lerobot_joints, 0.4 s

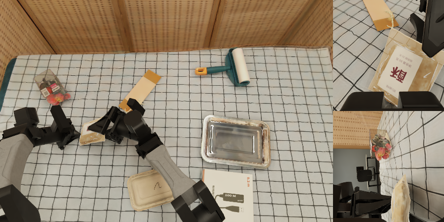R joints 36 153 119 15 -31 76, 475 245 72, 35 89 -29, -6 -29 -96, 70. L joints 21 134 102 -47 47 71, 475 331 14, 38 -63 -67, -83 -56 4, 0. Camera 244 -14 871, 37 1 -93, 2 -100 -1
{"right_j1.pos": 35.7, "right_j2.pos": 153.5, "right_j3.pos": 118.8, "right_j4.pos": 14.8, "right_j5.pos": -30.9, "right_j6.pos": 76.2, "right_grip.pos": 94, "left_j1.pos": 20.7, "left_j2.pos": 134.0, "left_j3.pos": 102.3, "left_j4.pos": -47.2, "left_j5.pos": 46.5, "left_j6.pos": 71.4, "left_grip.pos": 0}

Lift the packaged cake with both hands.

{"right_j1.pos": 36.1, "right_j2.pos": 156.2, "right_j3.pos": 126.0, "right_j4.pos": 3.2, "right_j5.pos": -29.2, "right_j6.pos": 72.0, "right_grip.pos": 86, "left_j1.pos": 19.6, "left_j2.pos": 132.2, "left_j3.pos": 99.4, "left_j4.pos": -44.5, "left_j5.pos": 47.4, "left_j6.pos": 70.5, "left_grip.pos": 0}
